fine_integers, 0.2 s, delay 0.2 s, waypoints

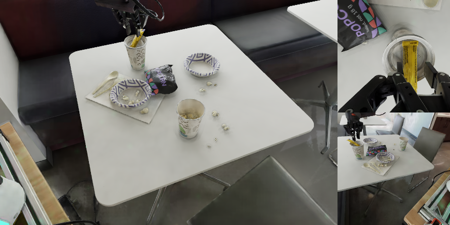R 630 270 163, 7 4 -100, -45 89 0, 37. Camera 185 -433 637, 44 49 -75, 75 -66 0
62977,27045,16262,-7058,29830,280,3681

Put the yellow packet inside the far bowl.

63255,27345,15819,-7147,29874,205,3640
